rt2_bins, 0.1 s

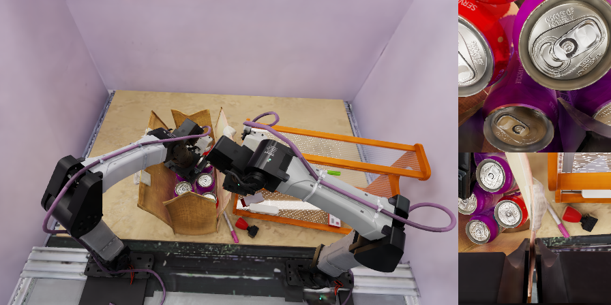R 180 -30 245, 52 11 -85, -15 -96 -22, 4. L 285 133 90, 29 -11 -95, -52 -85 -6, 67. Camera -127 -15 860, 55 0 -83, 4 -100 2

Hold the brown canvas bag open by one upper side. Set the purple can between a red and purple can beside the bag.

0 128 128 128 128 128 128 253 128 129 130 128 128 129 112
